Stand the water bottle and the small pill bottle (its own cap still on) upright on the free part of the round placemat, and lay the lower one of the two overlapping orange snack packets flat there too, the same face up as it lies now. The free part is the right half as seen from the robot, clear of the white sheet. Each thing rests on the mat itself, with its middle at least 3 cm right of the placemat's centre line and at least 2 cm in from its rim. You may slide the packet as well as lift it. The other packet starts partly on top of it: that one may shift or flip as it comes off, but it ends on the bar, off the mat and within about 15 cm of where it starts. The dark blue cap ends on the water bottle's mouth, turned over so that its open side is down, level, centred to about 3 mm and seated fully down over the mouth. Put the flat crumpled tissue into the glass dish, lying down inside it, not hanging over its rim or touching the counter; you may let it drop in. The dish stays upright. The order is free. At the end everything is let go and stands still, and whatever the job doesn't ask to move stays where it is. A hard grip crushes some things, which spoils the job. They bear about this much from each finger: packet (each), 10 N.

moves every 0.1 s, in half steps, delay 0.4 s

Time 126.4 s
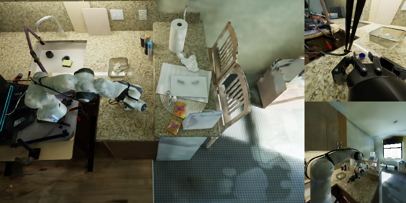C564 R425906471430538560566502575054e398787416

R496528515505498497500
R497530516505498497500
R499532514504498495500
R501528514504498495500
R503524513504498495500
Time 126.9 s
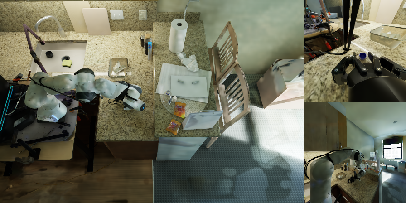C564 R423909473430538560566503575054e398788417

R504520511504498495500
R504518511504498495500
R504518511504498495500
R504518511504498495500
R505516509504498495500
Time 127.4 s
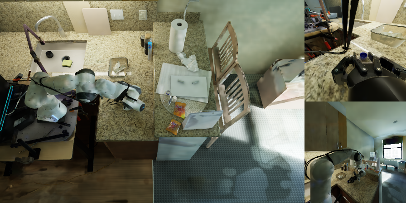C564 R422911473430537560566503575054e399790417

R505512507
R507508504
R507502501
R504502498
hold
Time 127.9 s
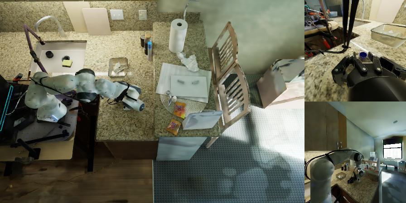C564 R422912474430538560566501575054e399790418

hold
hold
R500502497500500503460
R500502497500500503460
R500502497499500502460
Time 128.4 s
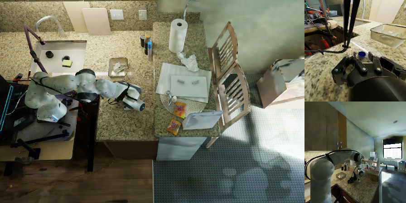C564 R423913475430538560565500576054e399791418

R498504496499500502460
R498504496499500502469
R500504497499500502470
R500504497499500502470
R498504496497500500471
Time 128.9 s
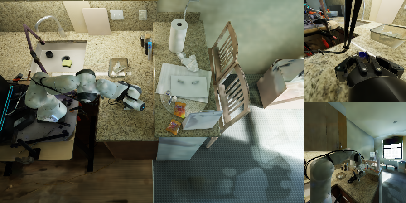C564 R423913475430537561565500576030e399792418

R498504496
R498504496
R498504496
R498504496
R498488496
R498472496
R498440496
R498408496
R497388497
R490376497
R483396496
R477424497
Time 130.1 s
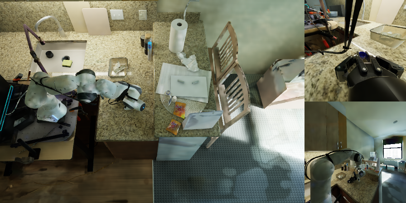C564 R423912475430538561565499576030e399791418

R473448496501502506490
R471462497499502507490
R476466498501502506490
R480466499501502506490
R483466499
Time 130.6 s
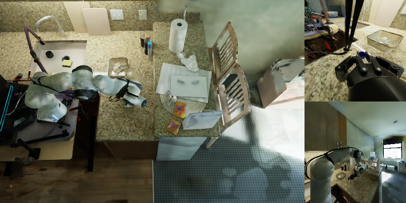C564 R426900475430540560565499576030e397782418

R486472499
R487484500
R492494501
R496502502
R500506503
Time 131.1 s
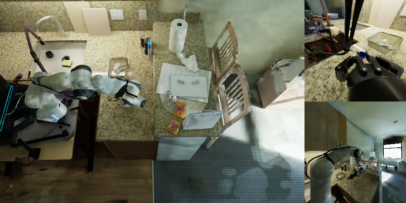C564 R424897475430538560565499576030e396779417

R503508503
R504508501
R504508501
R514498499500500490490
R522488495502500481490
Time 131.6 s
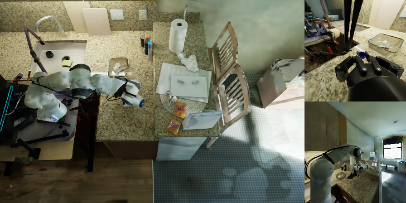C564 R422895475430537560565501576030e395776416

R536470491504500467490
R544450487507500454490
R546434481507498444490
R543426476508498439490
R539424475507498438490
R534426474507498438490
R534428474507496438490
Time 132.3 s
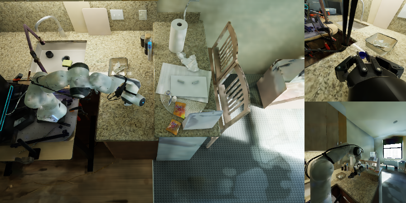C564 R428892474436545562566491575030e393771416

R534430474507496438490
R534432474505496437490
R536434475505496437490
R537434473505496437490
R540436473505494437490
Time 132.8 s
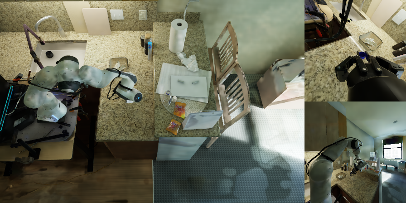C564 R439879471455562564559466574030e383754414

R541438472505494437490
R544440471504494439490
R547442471502494437490
R550444471502494437490
R552446471502494437490
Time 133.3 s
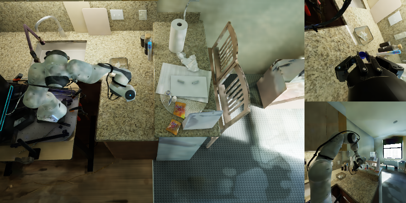C564 R449867468480571567543445571030e372742414

R555446470502494437490
R558450470501496436490
R561450470501496436490
R561454470499494438490
R564456469499494438490
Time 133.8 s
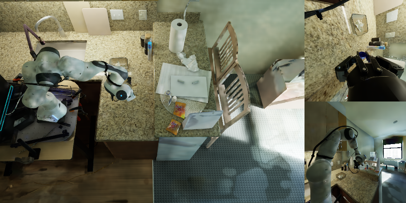C564 R459857464505571571521430568030e364735413

R567458469499494438490
R572458469498496436490
R579458469498496436490
R587460470498496436490
R591464471501496436490
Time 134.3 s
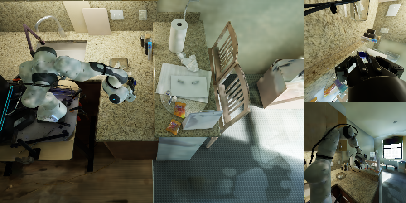C564 R471848460530561573495424565030e361733412

R594468473501496436490
R596472475503496436490
R598474474503496436490
R601474474503496436490
R602476473502496434490
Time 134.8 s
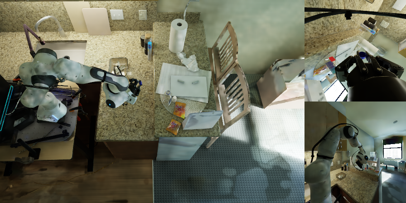C564 R482840454549546574470429564030e362734409

R604478471502498434490
R602482470502498434490
R602486470502500434490
R603488468502500434490
R605494467503500433490
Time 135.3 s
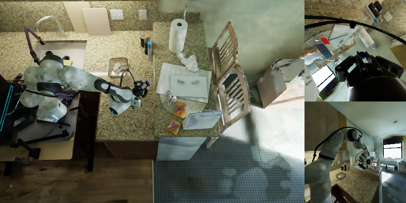C564 R496834450561523576446442561030e369741403

R605498467503500433490
R606504465503502433490
R606510465502502434490
R602514467502502437490
R592518472500502443490
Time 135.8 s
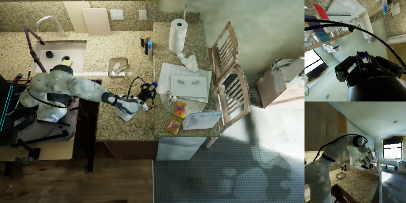C564 R511829445564498577429462559030e379753395

R577522485498500452490
R562530497494498459490
R550532502492498465490
R539532506491498470490
R526534509491496477490
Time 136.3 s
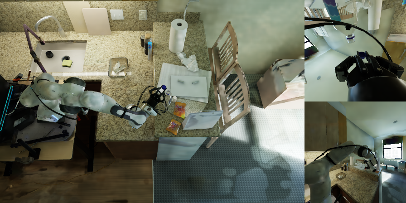C564 R526827438562472574421483559030e389774390

R515538510490496481490
R508538512489496486490
R504538511489496488490
R503538513489496488490
R500532513488496490490
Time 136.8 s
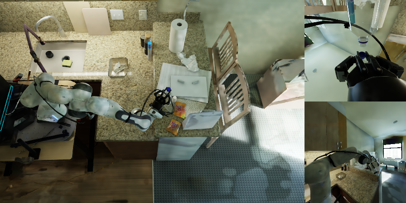C564 R533830436558462572420492560030e394790390

R499528514488496490490
R497524516488496490490
R497520516488496490490
R496520517489496491490
R496520517489496491490
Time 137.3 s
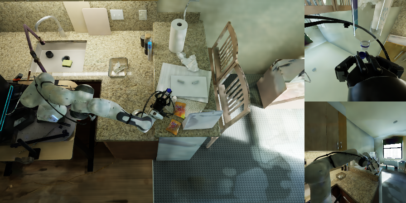C564 R535833435557461572420494560030e395795391

R499518514491498492490
R501512508494498495490
R500506503
hold
R501498496
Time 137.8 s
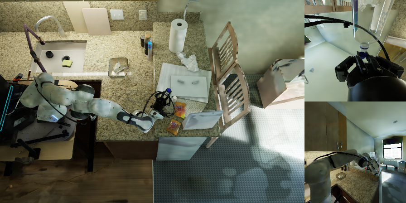C564 R534835436555462574419497559030e396797392

R500496497
hold
hold
hold
R497504500
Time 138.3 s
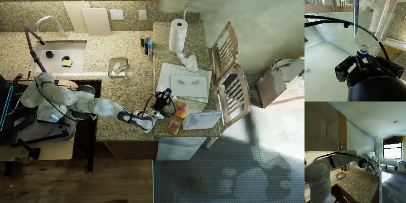C564 R534836437554463575419500558030e396799393

R496508502
R496514502
R496518502
R496516502
R497510500
R498506499
R500502500
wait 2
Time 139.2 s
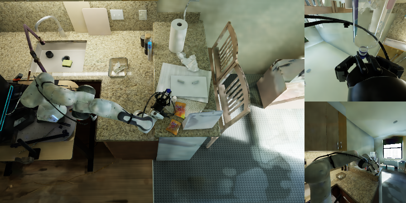C564 R534838437554463575419500558030e396800393

R499504502
R499508502
R499512502
R499514502
R500516500
R500516500
R503516500
R503516500
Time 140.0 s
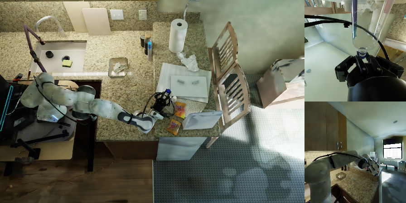C564 R534839438554463575419500558030e396801393

R504512501
R503506503
R503504503
R503502503
R503502503
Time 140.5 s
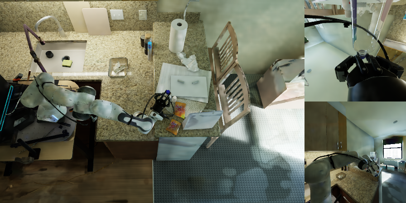C564 R533842437554463575419499558030e396803393

R503502503
R503502503
hold
hold
hold
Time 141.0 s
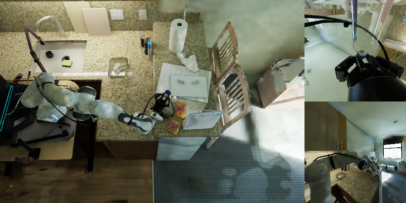C564 R533843437554462575419500558030e396804393

hold
hold
R500502500500502500529
R500502500500502500529
R500502500500502500529
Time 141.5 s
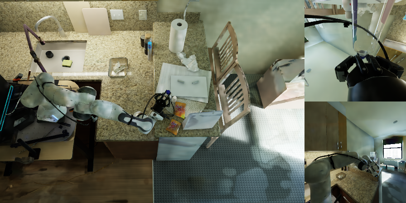C564 R534843438554462575419500558030e396804393

R500500500500502500521
R500498500500502500511
hold
hold
hold
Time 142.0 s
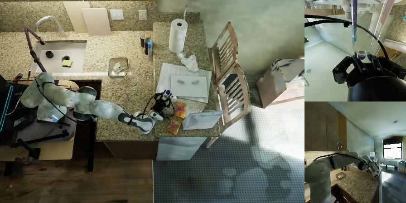C564 R534843438554462575419500558052e396805393

hold
hold
hold
hold
hold
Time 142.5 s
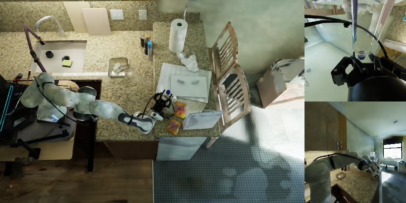C564 R534843438554462575419500559058e396804393

R494490488
R488482480
R480474468
R472470459
R464470455
R460474460
R458478466
R461482476
R463484482500494497500
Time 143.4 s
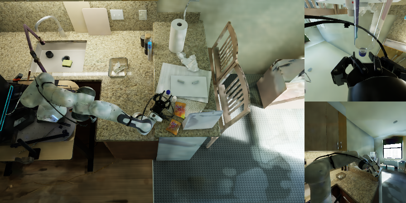C564 R532841434556463574420500560058e395801391

R466484488500494497500
R469486490498494499500
R469486490498492499500
R470486489498492499500
R472488490500492497500
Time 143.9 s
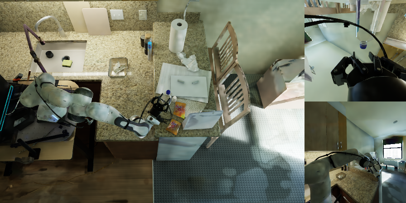C564 R529839427557463573421499561058e393795386

R477490494500494497500
R480492499500494497500
R482494503498494499500
R482492503498494496500
R483492502498494496500
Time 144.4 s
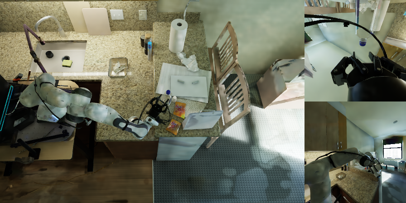C564 R527838424557463573421499561058e392792384

R487492500498494499500
R491496498
R496498499
hold
hold
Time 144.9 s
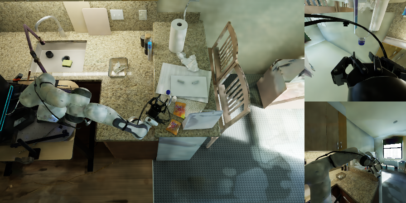C564 R525837425556462574420500560058e392791383

hold
hold
hold
hold
hold
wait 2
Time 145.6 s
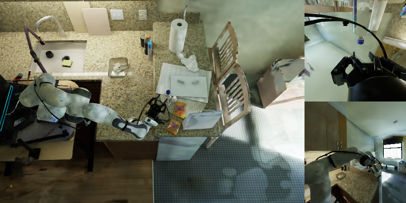C564 R524836424555463575419500559058e391790383

hold
hold
hold
hold
hold
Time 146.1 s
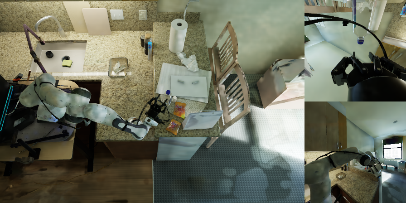C564 R524836424555463575419499559058e391790383

hold
hold
hold
hold
hold
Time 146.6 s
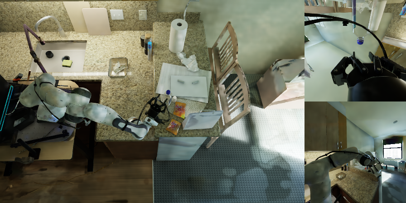C564 R524837425555463575419499559058e391790383

done
